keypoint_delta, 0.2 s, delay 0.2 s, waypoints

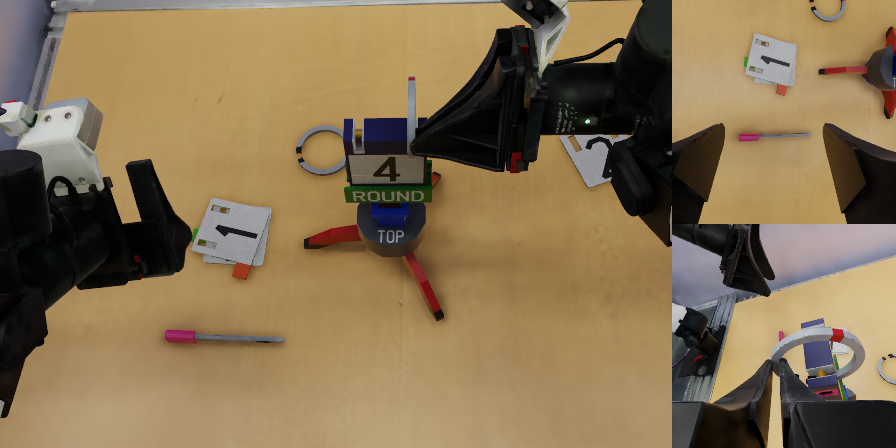R 18 559 349, -100 -1 5, 4 32 95, 8. L -253 643 309, 17 66 74, 98 -22 -3, 83. Camera 854, -9 90 43, 99 10 0

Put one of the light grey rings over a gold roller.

R501491501500498508499502489 L500501499505497501496500501
